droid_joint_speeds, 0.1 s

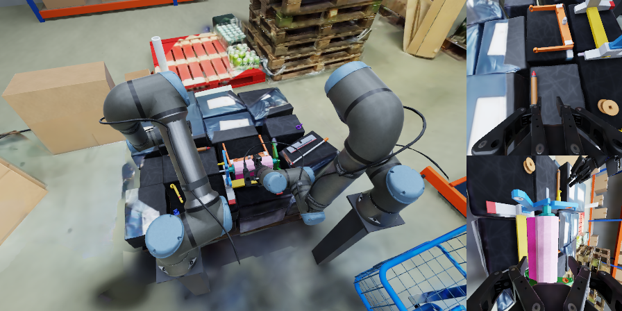R joints -2 -125 -135 -8 45 -3, 340 10 207, 72 3 -69, 69 0 72, 87. L joints -76 -138 -104 -29 68 106, 628 311 116, 5 -38 -92, -100 4 -7, 36. Camera -264 245 1146, 59 -12 -79, -22 -98 -1

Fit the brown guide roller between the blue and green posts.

[0.00, 0.00, 0.00, 0.00, 0.00, 0.00, 0.00, -0.09, -0.08, 0.20, -0.08, 0.26, -0.15, 0.54]
